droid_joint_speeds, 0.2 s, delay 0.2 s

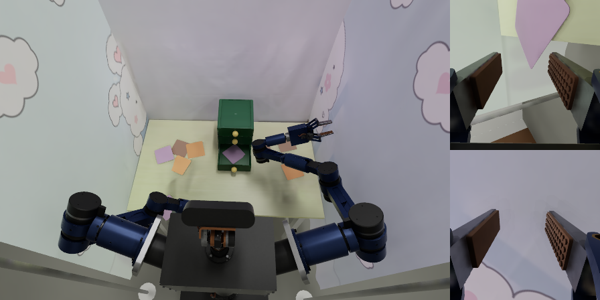R joints 157 -90 38 6 -134 0, 526 -457 342, 12 -95 27, -45 -30 -84, 46. L joints 36 127 -36 -53 128 -88, 203 238 38, 3 91 -42, -2 -42 -91, 45. Camera -187 -29 1282, 52 3 -85, 4 -100 -1

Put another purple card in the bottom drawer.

[0.00, 0.00, 0.00, 0.00, 0.00, 0.00, 0.40, 0.14, 0.24, 0.51, 0.25, -0.22, 0.21, 0.41]
